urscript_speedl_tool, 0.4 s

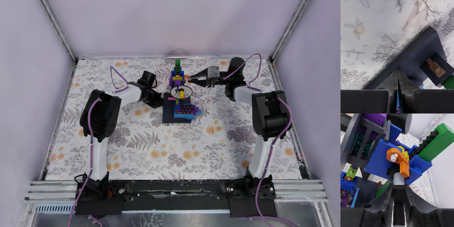R 89 753 624, -100 0 1, 1 -54 84, 16. L -45 929 614, 29 87 39, 52 -49 70, 0. Camera 958, 0 86 51, 100 0 0

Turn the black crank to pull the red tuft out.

speedl(in_tool([0.010, 0.005, 0.000, 0.02, 0.01, 0.69]), a=5) # right
rq_move(253) # right
speedl(in_tool([0.000, 0.000, 0.000, 0.00, 0.00, 0.00]), a=5) # left
rq_move(255) # left
